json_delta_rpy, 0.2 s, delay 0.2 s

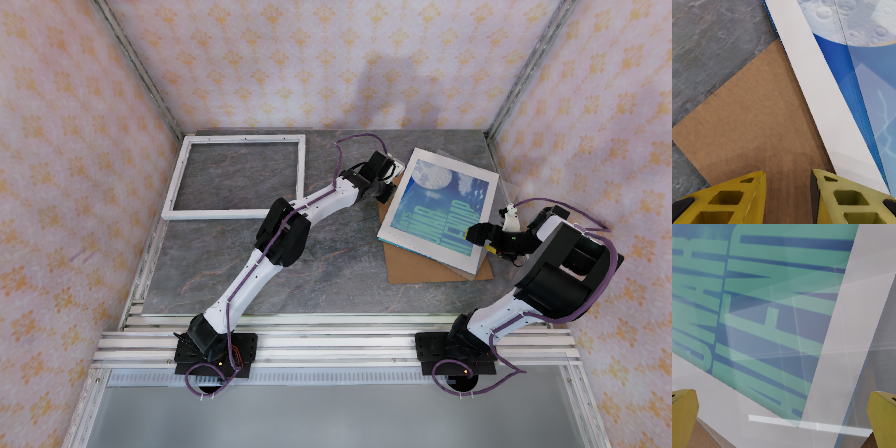R 278 -416 50, 42 39 -82, -15 -86 -49, 84. L 486 -167 35, 50 -48 -72, -69 -72 0, 22. Camera -112 3 852, 49 0 -87, 0 -100 0

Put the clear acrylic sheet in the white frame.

{"right": {"position": {"x": -29.2, "y": 1.9, "z": -13.5}, "rotation": {"roll": -3.5, "pitch": -2.1, "yaw": -1.1}, "grip": 1.00}, "left": {"grip": 0.25}}
